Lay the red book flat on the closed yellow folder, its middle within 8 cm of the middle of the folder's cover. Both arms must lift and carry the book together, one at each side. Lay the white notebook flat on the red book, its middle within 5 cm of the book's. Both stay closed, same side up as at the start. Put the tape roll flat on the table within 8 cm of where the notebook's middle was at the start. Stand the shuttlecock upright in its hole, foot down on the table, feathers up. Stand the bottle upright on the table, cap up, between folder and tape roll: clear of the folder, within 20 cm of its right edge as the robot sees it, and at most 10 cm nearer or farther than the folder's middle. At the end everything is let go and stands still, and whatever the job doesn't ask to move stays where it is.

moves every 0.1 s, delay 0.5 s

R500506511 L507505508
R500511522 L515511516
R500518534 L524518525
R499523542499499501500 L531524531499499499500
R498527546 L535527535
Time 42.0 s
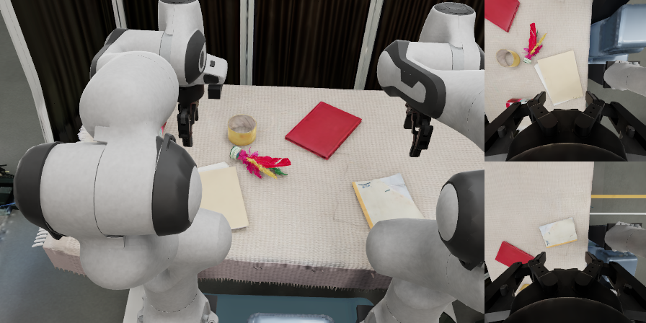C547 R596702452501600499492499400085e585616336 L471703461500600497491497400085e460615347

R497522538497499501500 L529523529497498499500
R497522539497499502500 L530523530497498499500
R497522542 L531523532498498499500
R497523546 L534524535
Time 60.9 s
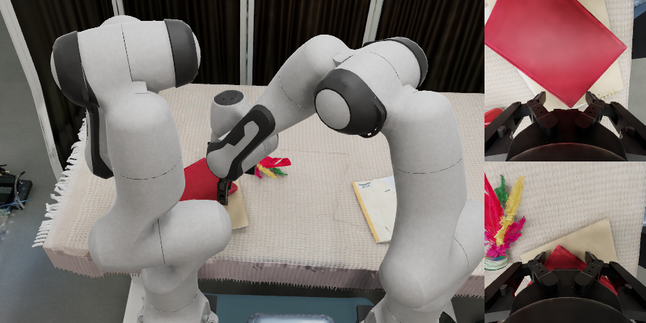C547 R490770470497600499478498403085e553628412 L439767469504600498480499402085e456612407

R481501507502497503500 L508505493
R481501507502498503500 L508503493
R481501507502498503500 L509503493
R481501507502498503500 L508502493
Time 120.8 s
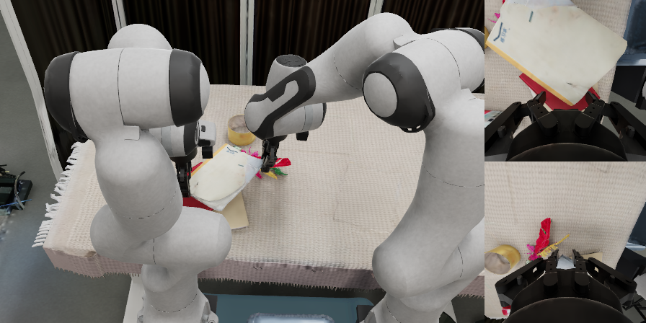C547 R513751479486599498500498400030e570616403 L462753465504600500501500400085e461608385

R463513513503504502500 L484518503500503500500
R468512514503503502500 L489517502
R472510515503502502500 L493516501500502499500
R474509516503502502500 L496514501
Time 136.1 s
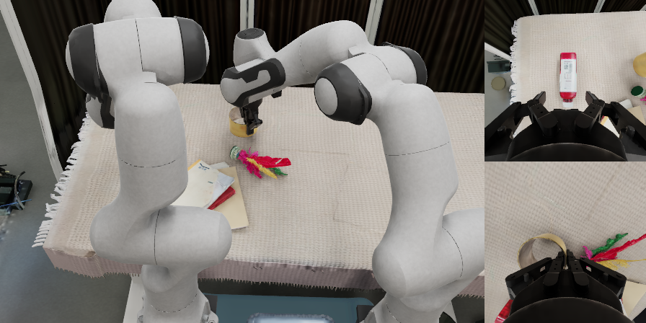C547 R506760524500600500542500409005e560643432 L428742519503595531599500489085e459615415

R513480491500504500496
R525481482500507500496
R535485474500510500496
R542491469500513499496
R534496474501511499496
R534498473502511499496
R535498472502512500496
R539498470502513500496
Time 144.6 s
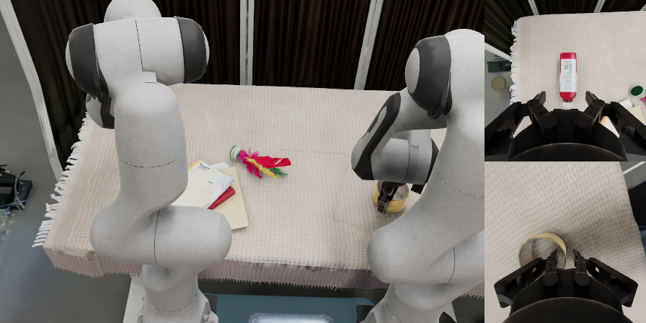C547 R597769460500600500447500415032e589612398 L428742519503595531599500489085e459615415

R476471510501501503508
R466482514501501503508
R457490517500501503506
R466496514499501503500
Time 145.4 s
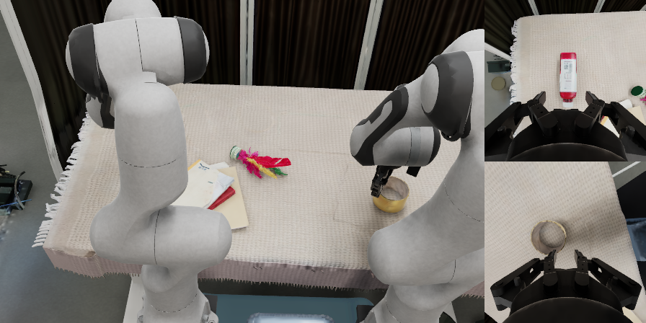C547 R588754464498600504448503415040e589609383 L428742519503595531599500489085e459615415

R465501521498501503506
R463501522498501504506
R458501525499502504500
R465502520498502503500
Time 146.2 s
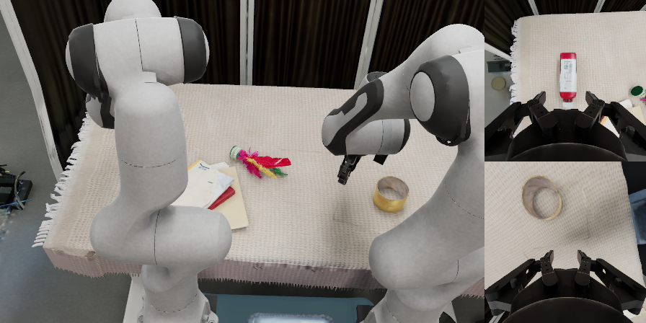C547 R566750474492599509448503415052e585609386 L428742519503595531599500489085e459615415

R463503522498501504505
R461503523498501504505
R456502525499501504500
R463504521498502503500
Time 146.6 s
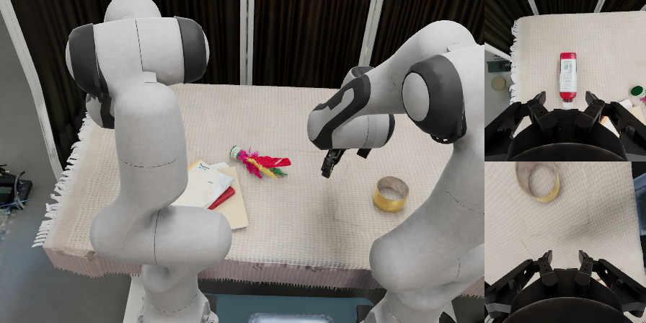C547 R557748478490599510448503415058e583610389 L428742519503595531599500489085e459615415

R461504521498502504506
R459504523498502504506
R455503525499501504505
R463504521498501503500
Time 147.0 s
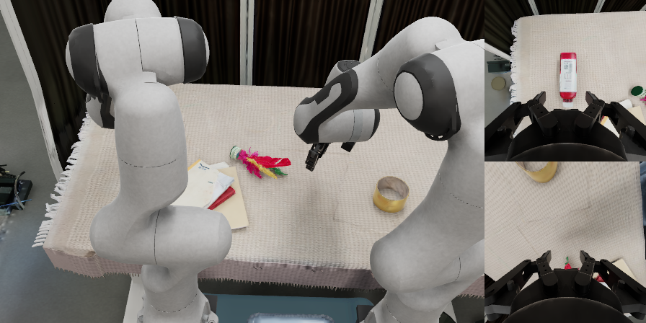C547 R547746483487598512448503415063e580611392 L428742519503595531599500489085e459615415

R462505521498501504506
R464505521498501504506
R465505521498502503505
R467505519498502503500
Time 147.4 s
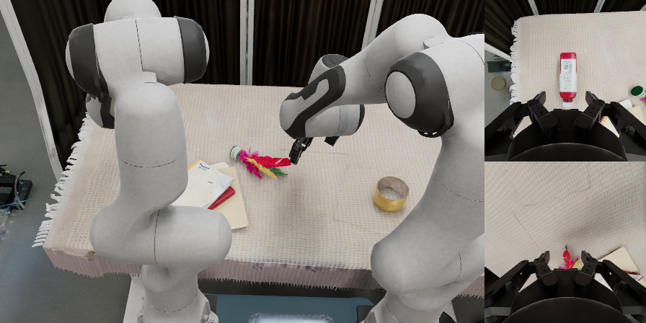C547 R537745488484598514448503415069e578612396 L428742519503595531599500489085e459615415

R470506517498501503500
R479508512497501502500
R483508511497501502500
R484508510497501501500
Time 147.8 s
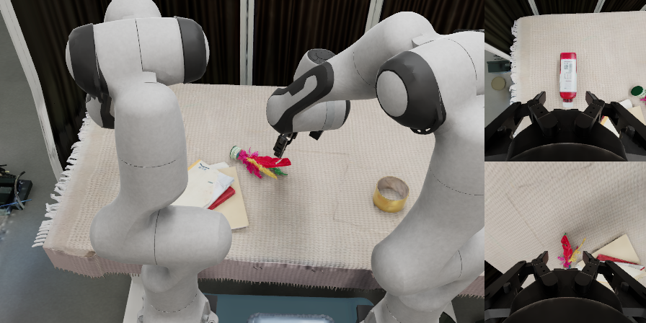C547 R527743492482597515448503415075e575614399 L428742519503595531599500489085e459615415

R484507510497501501500
R483507509497501501500
R484507509497501501500
R485507509
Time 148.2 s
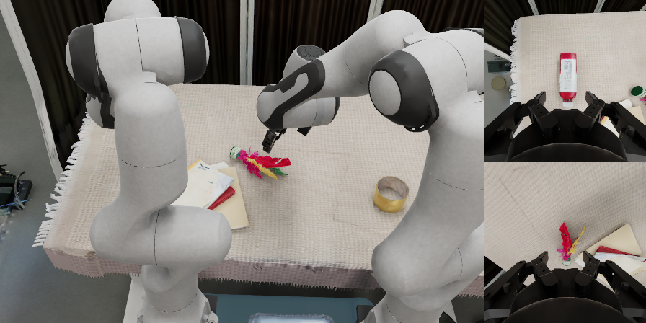C547 R521743495480597516448503415075e573615402 L428742519503595531599500489085e459615415

R486508509498501501500
R488508507
R491509506
R493509505
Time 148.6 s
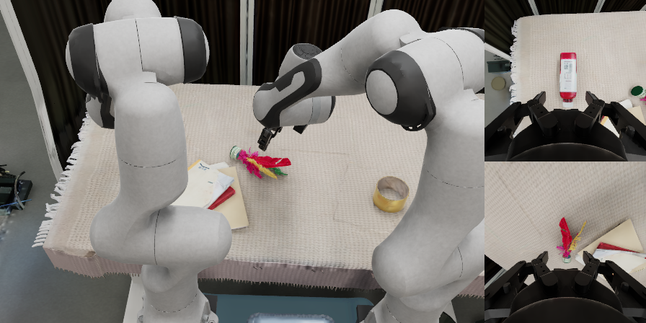C547 R518742497479596516447503415075e572616403 L428742519503595531599500489085e459615415

R494508505
R494508505
R494508505
R494508505
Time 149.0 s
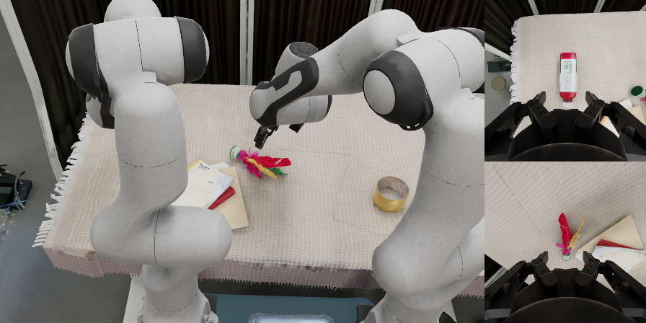C547 R516742498479596516447502415075e572616404 L428742519503595531599500489085e459615415

R496506504
R497503502
hold
hold
R501498499
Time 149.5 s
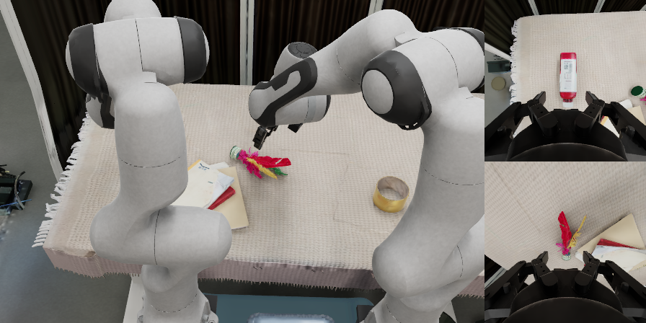C547 R515743498479596516447502415075e571617405 L428742519503595531599500489085e459615415

R502498499
R502498498
R502498498
R502498498
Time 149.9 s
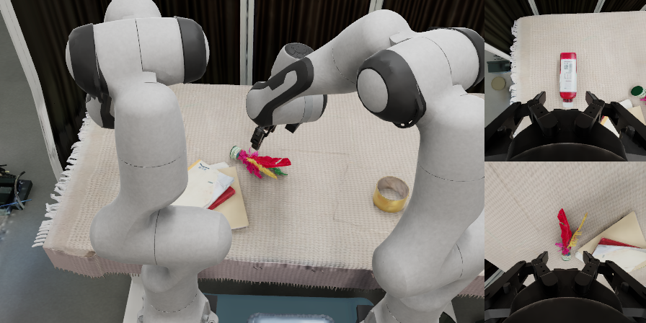C547 R514745499478597514447501415075e570618407 L428742519503595531599500489085e459615415

R502498498
R502498498
R502498498
R498508499500501500500 L502509504
R495518499500503500500 L504518508
R491532500500506500500 L506531513
R487545503500508500500 L506543518
R485551507501508500500 L505549522
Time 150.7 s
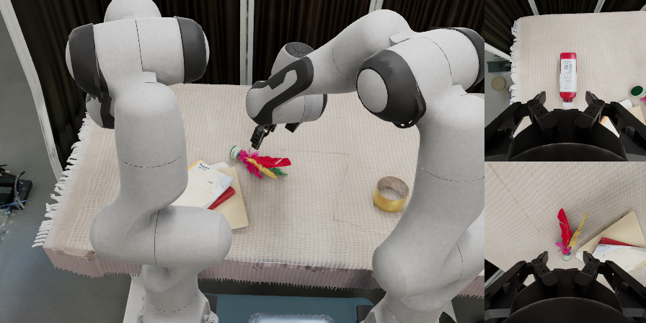C547 R514745499478597514446500416075e570618407 L428743519503595531599500489085e460616416

R488542509502506500500 L502540520
R489537512502504501500 L500537520
R490531515502503501500 L498532519
R490528516502502501500 L497528518
R490526515503502501500 L497526516
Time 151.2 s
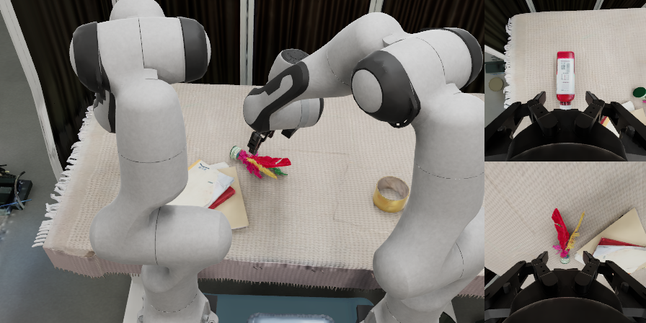C547 R512752497480597514442499419075e567620410 L431750521504595531599500489085e460618421

R490524514503502501500 L498523514
R490522512503502501500 L498521513
R491518511 L499517512
R492516511 L499515511
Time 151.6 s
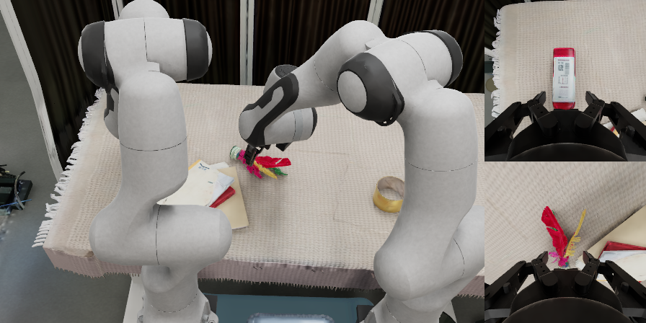C547 R511762498480597513440499420075e564625416 L431760524503595530599500489085e459624429

R493515511 L499515511
R493516510 L499515510
R493516510 L499515510
R493514509 L499513509
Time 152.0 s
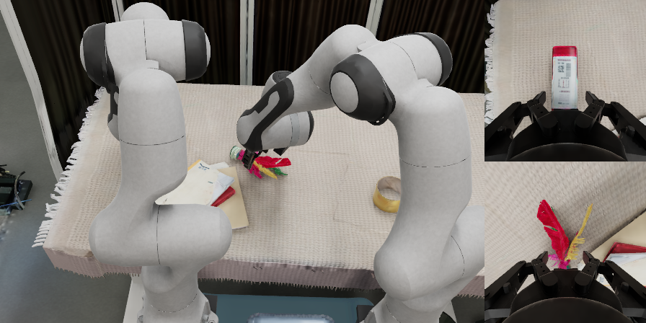C547 R510766499481597514440499420075e562628418 L431764526503595530599500489085e459626433

R493511509 L499511508
R494509509 L499509508
R494507508 L498507507
R494507508 L498506507
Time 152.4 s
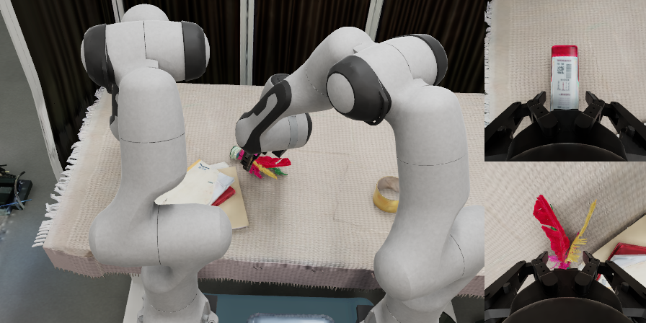C547 R509768500481597514440500420075e561629420 L432766527503595530599500489085e458628435

R495507508 L499506507
R495507506 L499506506
R496506504 L500505504
R497504502 L500503502
